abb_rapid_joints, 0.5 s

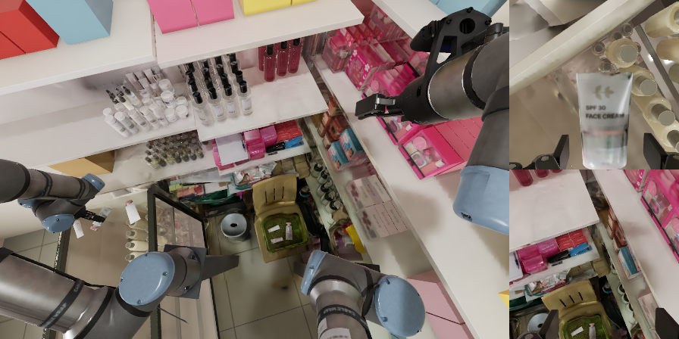R joints 75 -126 113 -104 -82 -12, 374 -228 308, 48 2 -88, -1 -100 -3, 87. L joints 147 -44 110 -155 -86 69, 171 856 -271, -7 1 -100, -21 -98 0, 70. Camera 76 2 650, 41 9 -91, 9 -99 -6
T_ROB_R: MoveAbsJ [75.3,-126.2,112.8,-104.3,-82.0,-12.3], vmax, fine, tool0;
T_ROB_R: g_MoveTo 86.9;
T_ROB_L: MoveAbsJ [147.4,-44.1,110.2,-154.5,-85.8,69.3], vmax, fine, tool0;
T_ROB_L: g_MoveTo 69.6;

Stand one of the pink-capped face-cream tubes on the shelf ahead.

T_ROB_R: g_MoveTo 87.6;
T_ROB_L: MoveAbsJ [147.5,-42.0,109.9,-156.6,-86.0,69.4], vmax, fine, tool0;
T_ROB_L: g_MoveTo 29.8;
